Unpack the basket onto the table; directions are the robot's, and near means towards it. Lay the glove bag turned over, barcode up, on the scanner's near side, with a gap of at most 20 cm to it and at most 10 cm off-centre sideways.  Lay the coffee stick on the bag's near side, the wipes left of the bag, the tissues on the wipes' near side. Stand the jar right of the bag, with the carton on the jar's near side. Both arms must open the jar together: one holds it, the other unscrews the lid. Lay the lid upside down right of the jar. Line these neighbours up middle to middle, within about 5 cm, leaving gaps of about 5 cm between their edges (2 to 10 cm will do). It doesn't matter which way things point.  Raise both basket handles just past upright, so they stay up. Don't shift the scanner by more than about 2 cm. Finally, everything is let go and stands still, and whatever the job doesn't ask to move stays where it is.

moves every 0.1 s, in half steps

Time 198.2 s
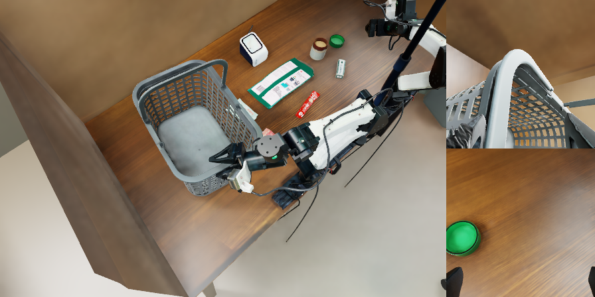C562 R655761531491566574599500513100 L486722348405532496470414542057

L483418517493510502500
L479414524488514498500
L472408536477516493495
L468406544468516491495
L464414546459514489492
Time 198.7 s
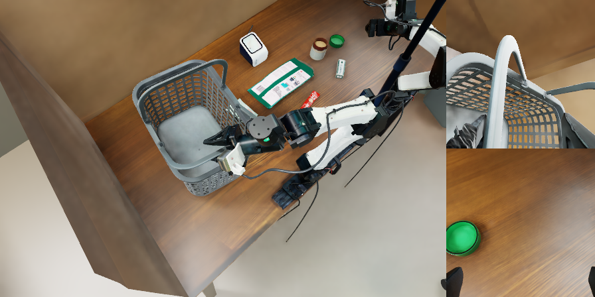C562 R655761531491566574599500513100 L482707356408539503468420551051

L463426537455510488494
L461436537451508487494
L458442538448506487500
L454448542448506487495
L451454542449504489500
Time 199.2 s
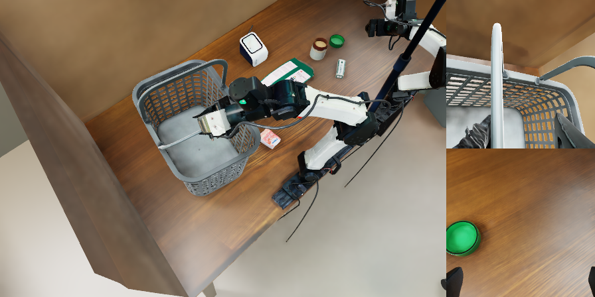C562 R655761531491566574599500513100 L475696369414550503468441574041

L462468523461500493500
L462476523465498494500
L461476530467500493500
L467478524474500497500
L470486520476500498500
